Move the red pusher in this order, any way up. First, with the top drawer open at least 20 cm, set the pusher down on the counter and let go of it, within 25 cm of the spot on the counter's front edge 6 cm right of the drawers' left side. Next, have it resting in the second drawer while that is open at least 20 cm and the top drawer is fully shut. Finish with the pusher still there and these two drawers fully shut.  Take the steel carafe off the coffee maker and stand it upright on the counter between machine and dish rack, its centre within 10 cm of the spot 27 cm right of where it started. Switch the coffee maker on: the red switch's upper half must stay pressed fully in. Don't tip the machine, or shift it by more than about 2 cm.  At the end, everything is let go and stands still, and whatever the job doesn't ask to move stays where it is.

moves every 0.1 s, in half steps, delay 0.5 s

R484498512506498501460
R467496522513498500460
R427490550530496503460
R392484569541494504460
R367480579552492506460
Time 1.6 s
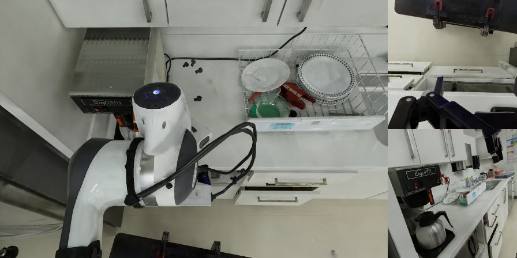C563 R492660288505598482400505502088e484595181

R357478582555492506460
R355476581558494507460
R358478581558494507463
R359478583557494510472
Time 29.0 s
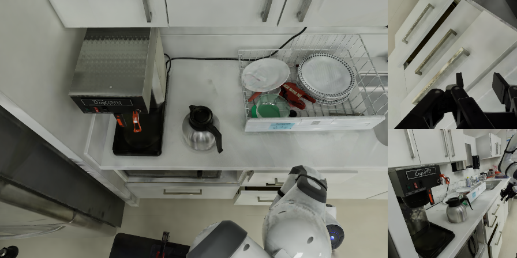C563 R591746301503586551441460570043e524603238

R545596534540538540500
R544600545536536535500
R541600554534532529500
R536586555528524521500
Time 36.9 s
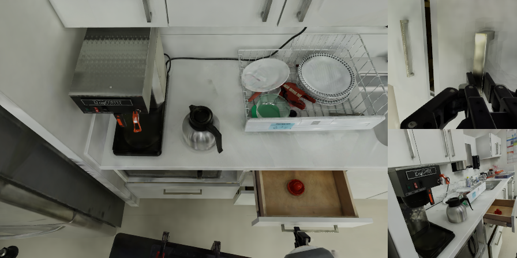C563 R606784271502554584501416554017e561639227

R500498490
R500498490
R500498490
R500498490
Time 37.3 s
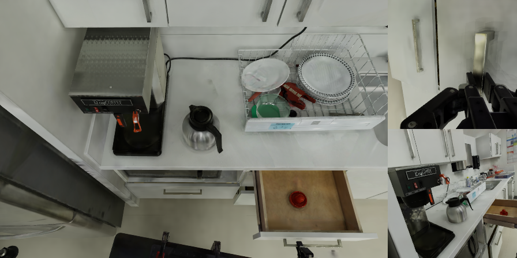C563 R606784261502554584501416554017e562638222

R500498490
R501498492
R501498494
hold
R501498504
R500498507
R502498509
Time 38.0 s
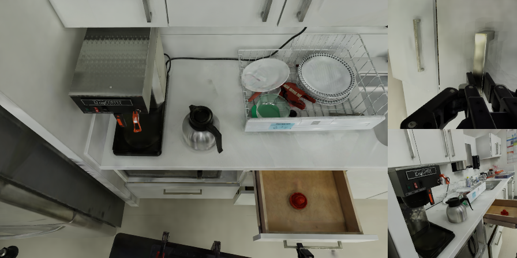C563 R606784259502554584501416554017e562638221

R502498509
R502498509
R502498509
R502498509
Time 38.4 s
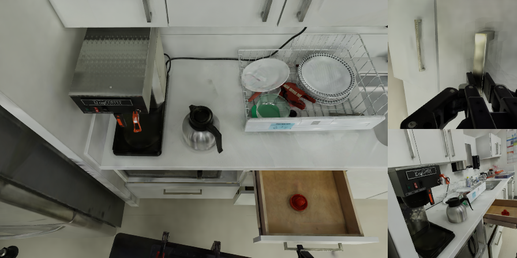C563 R606784258502554584501416554017e562638221

R502498509
R502496499500500500521
R500492490500500500521
R500482470500500500521
R497480442497500500513
R494476422
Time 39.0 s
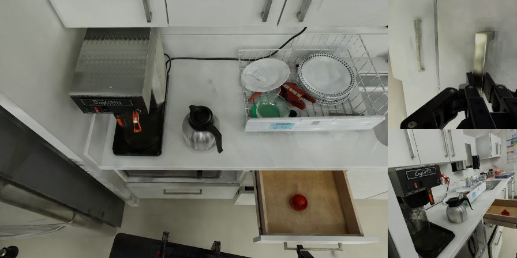C563 R606784258501553585501415553017e562638221

R491472412496504501500
R493452430484504502500
R492432453470504503500
R496406491452504503500
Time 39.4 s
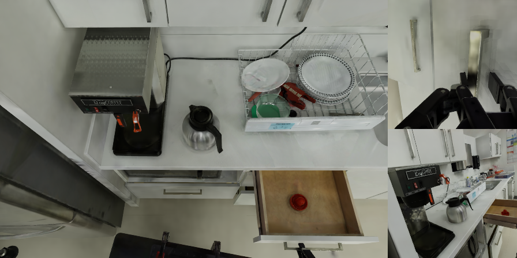C563 R607782257500551586499414551038e562638220

R496386518438504504500
R495388554430504503500
R494396572427504502500
R496424595428506501500
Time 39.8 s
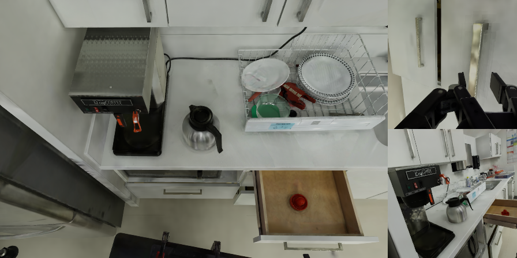C563 R608777247500553585499415553038e559632219

R501450604430508500500
R509472613430508497500
R520484617432508496500
R533494620435508494500
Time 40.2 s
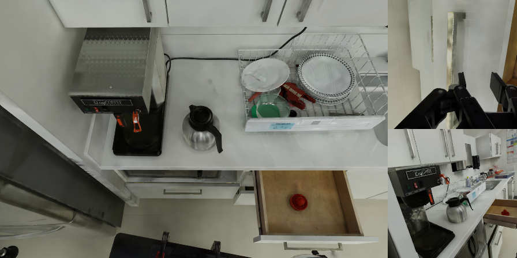C563 R612761255498575566499434575038e547618227

R544500622438508491500
R547530610447508490500
R545558601456506491500
R540576577465506494500
